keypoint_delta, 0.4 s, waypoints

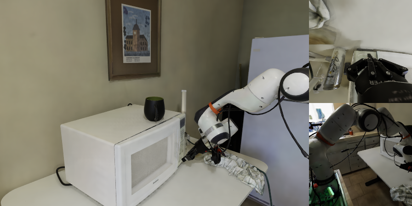R 170 549 990, -64 72 27, -38 0 -92, 0. Camera 602, 0 22 98, 100 -1 0

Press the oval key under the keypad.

R485506511503499506499500498
